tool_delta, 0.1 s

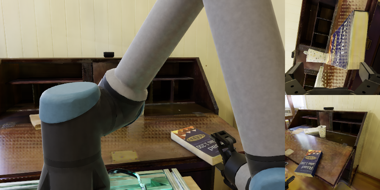R 210 276 625, -17 3 98, 23 97 1, 85. Camera 280, 0 18 98, 100 0 0

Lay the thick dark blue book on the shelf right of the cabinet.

R501512497507504511501
